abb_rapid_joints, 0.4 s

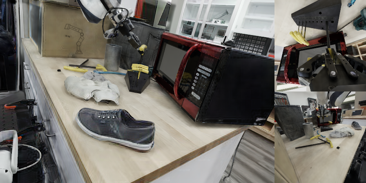R joints 9 18 3 -109 -62 135 102, 705 27 175, 47 -53 -70, 75 66 1, 13. Camera 136 -659 303, 61 70 -37, 79 -59 18
MoveAbsJ [8.5,18.0,2.9,-109.2,-62.3,134.7,102.4], vmax, fine, tool0;
g_MoveTo 13.0;

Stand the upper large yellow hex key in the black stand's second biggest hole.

MoveAbsJ [8.6,19.8,2.5,-108.7,-63.1,135.2,104.1], vmax, fine, tool0;
g_MoveTo 0.0;
